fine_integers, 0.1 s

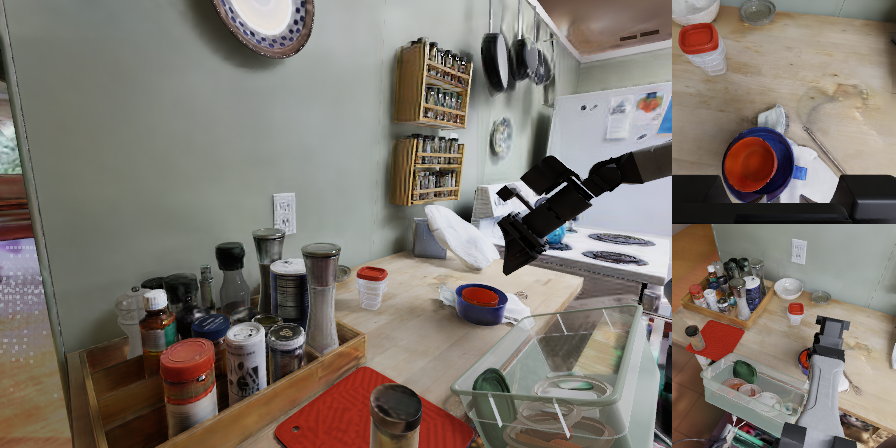R 284 50 115, 67 10 -73, 16 -99 1, 33. Camera 60 764 336, 74 -65 -19, -66 -75 1
28444,4962,11494,-28671,-2381,-11250,3332

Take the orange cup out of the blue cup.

28273,5434,10087,-28539,-2268,-11511,2210
